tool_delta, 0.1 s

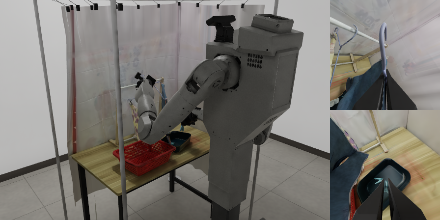R 130 828 1971, -39 64 66, 92 23 32, 10. L -94 513 1965, 21 15 97, 57 -82 0, 4. Base. Camera 1005, 0 34 94, 100 0 0

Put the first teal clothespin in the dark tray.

R494502504500499499490 L500500500500500500496 B500500500
